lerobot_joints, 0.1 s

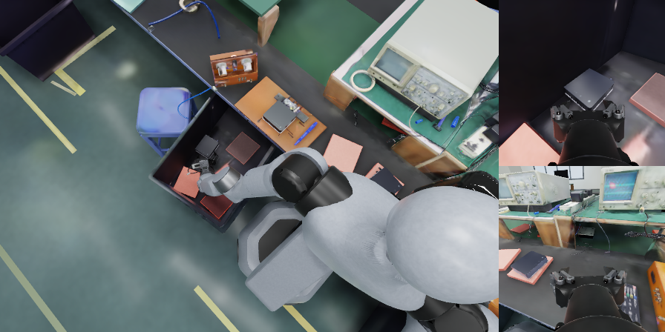R joints -116 72 70 135 24 -32 -38, 303 -322 137, 78 24 -57, 29 -96 -1, 90. L joints 78 -65 -41 -9 -64 -27 21, -14 691 -330, 42 60 -67, 82 -58 0, 84. Camera -192 189 1114, 19 19 -96, 69 -72 0
{"right_j1.pos": -115.8, "right_j2.pos": 71.7, "right_j3.pos": 69.9, "right_j4.pos": 134.5, "right_j5.pos": 23.6, "right_j6.pos": -31.6, "right_j7.pos": -38.4, "right_grip.pos": 100, "left_j1.pos": 77.9, "left_j2.pos": -65.5, "left_j3.pos": -41.0, "left_j4.pos": -8.9, "left_j5.pos": -64.2, "left_j6.pos": -27.2, "left_j7.pos": 21.2, "left_grip.pos": 94}

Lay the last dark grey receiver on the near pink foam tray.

{"right_j1.pos": -115.8, "right_j2.pos": 71.7, "right_j3.pos": 69.9, "right_j4.pos": 134.5, "right_j5.pos": 23.6, "right_j6.pos": -31.6, "right_j7.pos": -38.4, "right_grip.pos": 100, "left_j1.pos": 76.7, "left_j2.pos": -64.5, "left_j3.pos": -41.3, "left_j4.pos": -6.1, "left_j5.pos": -64.5, "left_j6.pos": -27.2, "left_j7.pos": 22.7, "left_grip.pos": 93}
